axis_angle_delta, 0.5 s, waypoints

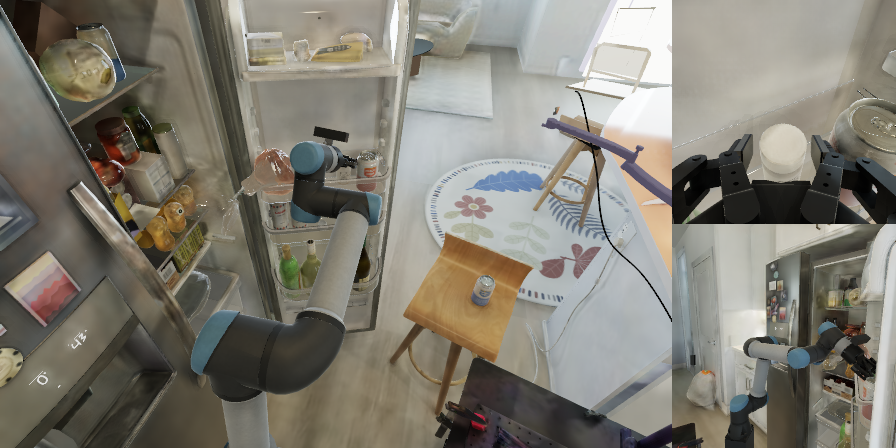R 679 -338 1169, 62 -56 -54, -67 -74 0, 53. Camera -199 1 1797, 68 -25 -69, -34 -94 0

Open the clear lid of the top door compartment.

position: -3.7 3.3 6.6; rotation: -0.18 -0.46 0.87 5.8; gripper: 1.1
